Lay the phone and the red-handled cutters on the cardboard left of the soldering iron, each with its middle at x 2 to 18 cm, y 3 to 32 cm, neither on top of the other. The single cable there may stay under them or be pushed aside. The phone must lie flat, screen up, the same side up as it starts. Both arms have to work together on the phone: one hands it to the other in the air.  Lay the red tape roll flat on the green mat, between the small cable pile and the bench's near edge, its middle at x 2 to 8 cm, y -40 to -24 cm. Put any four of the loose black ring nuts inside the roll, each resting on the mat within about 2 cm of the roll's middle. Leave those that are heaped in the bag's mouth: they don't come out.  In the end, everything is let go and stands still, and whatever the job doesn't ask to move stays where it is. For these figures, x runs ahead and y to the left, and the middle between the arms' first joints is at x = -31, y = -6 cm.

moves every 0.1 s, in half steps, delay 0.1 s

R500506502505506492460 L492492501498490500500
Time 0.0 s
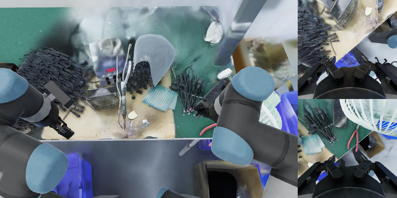C565 R552655296499600500576501436085 L425653293500600502576501435085

R499512506511514485460 L482486504496478500500
R497526510523526470460 L463472507492456501500
R497534514530534461460 L451466509490442501500
R497542514533540453474 L443456511488432501500
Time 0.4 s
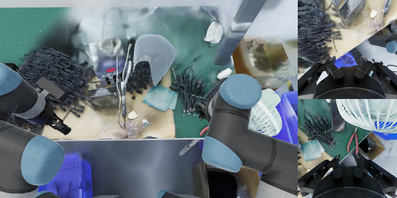C565 R552658298516598511567498426042 L420648294500600498588499453085

R499542514535542453483 L441456511488430501500
R507548513535540451500 L441454511488430501500
R517552514535536449500 L441456511486428501500
R533554511526522456500 L441458511486430501500
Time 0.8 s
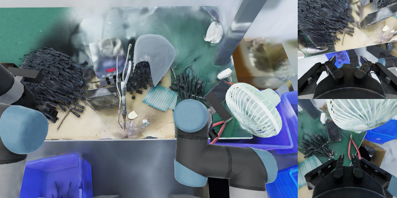C565 R553666301549584524545499411025 L409640297502600491600498495085

R541552508519512464500 L443458509486430501500
R538540502510502477500 L451464507490440501500
R526528500507502485500 L459468508492448501500
R512516499501500494500 L471480505494466499500
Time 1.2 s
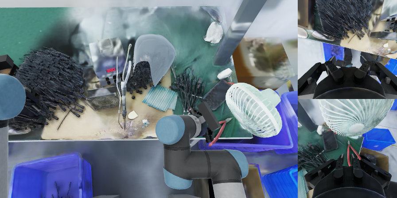C565 R559672303563572528541500409025 L401634298505599486595499530085

R506510499 L478486504494476499500
R500506496 L490496499496488500500
R500504498 L496498500498494500500
R500504498
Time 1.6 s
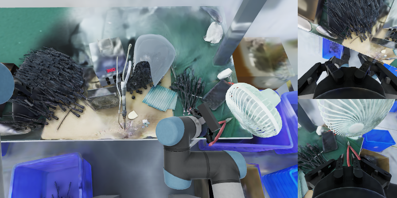C565 R560673303565571529540500409025 L397631299508599485590500544085

R500504498
hold
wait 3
R508516503
R516532505500498500500
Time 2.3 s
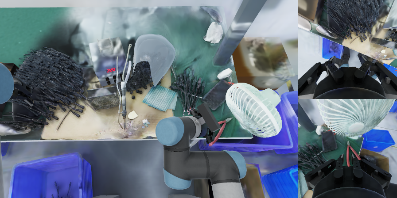C565 R560674302565571528540500409025 L397631299508599485590500544085

R523546508
R525546508
R521536508
R515524507
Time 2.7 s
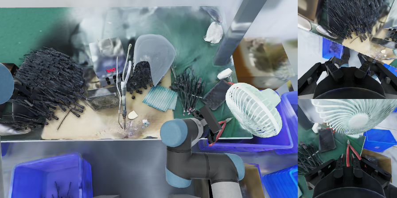C565 R564681304565571529541500409025 L397631299508598485590500544085

R506512505500498500495
R502506502500498500495
R500504500500498500475
R502502500500500500479
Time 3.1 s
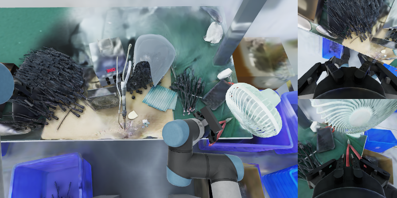C565 R565683304564571530542500409019 L397631299508598484590500544085

R490492499500500500481
R478480496500500500489
R465468493500500500489
R461462490502500500489
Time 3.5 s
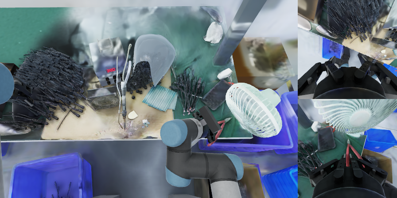C565 R563682304565571529542499409011 L397631299508598484590500544085

R467466493
R476472496
R488484499
R494490501
